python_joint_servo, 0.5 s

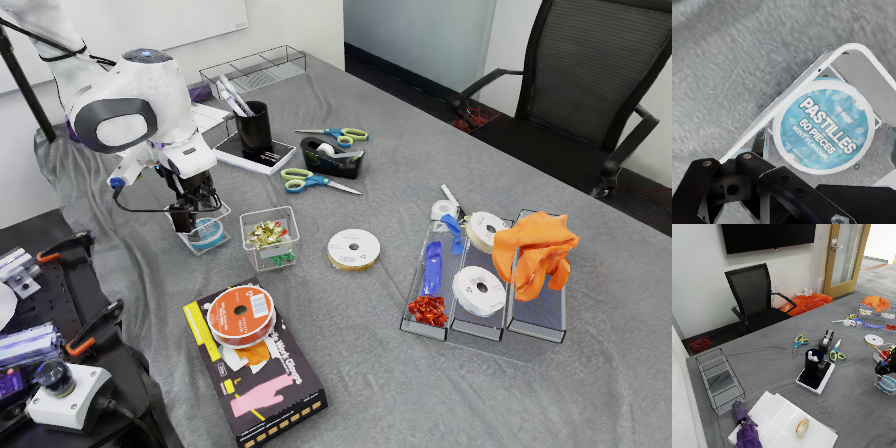R joints 4 16 -3 -155 4 171 37, 395 -1 39, 0 0 -100, 66 75 0, 85. Camera 234 -709 631, 42 61 -67, 80 -60 -4
arm.servo_j([0.064, 0.273, -0.052, -2.708, 0.068, 2.984, 0.650])
arm.gripper.move(0.085)

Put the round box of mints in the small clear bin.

arm.servo_j([0.067, 0.264, -0.054, -2.712, 0.066, 2.980, 0.653])
